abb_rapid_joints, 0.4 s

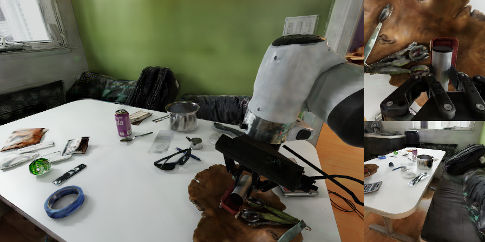R joints 19 13 8 -147 -24 168 128, 410 241 81, 13 3 -99, 97 21 14, 31. Camera 240 562 433, 71 -56 -43, -63 -78 -3
MoveAbsJ [19.5,13.1,8.2,-147.1,-24.1,167.8,128.0], vmax, fine, tool0;
g_MoveTo 31.3;

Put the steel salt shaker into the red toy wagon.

MoveAbsJ [20.7,15.9,7.1,-144.9,-25.3,168.4,129.5], vmax, fine, tool0;
g_MoveTo 0.4;
